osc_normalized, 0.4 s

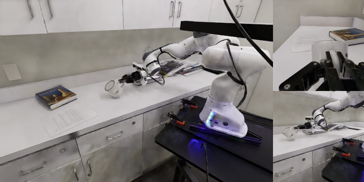R 658 53 122, 34 94 -8, 94 -34 0, 17. Camera -49 747 555, 55 -69 -47, -78 -62 0

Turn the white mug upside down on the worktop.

[-0.036, -0.103, -0.102, 0.000, 0.000, 0.000, 1.00]
